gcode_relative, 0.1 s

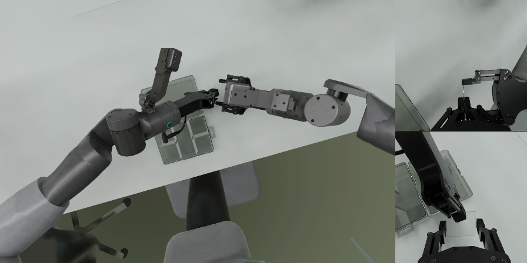R 335 -140 121, 30 64 -71, 91 -42 0, 48. L 342 -122 125, 6 -76 -65, -31 -63 71, 1. Camera 381 -93 762, -19 7 -98, -29 -96 -1

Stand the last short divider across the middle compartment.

T1 G91 G1 X-1.1 Y-2.9 Z1.7 A0.0 B0.0 C0.0 S58.9
T2 G91 G1 X0.0 Y0.0 Z0.0 A0.0 B0.0 C0.0 S0.0
